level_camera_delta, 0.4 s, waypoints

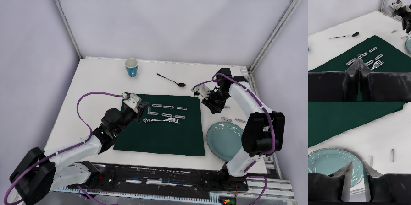R 311 812 488, -21 96 16, 42 -5 91, 21. L -30 710 451, 65 2 76, 76 0 -65, 1. Camera 930, 1 84 55, 100 -1 0

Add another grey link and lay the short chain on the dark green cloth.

R557542505485493481506 L500500500500500500499
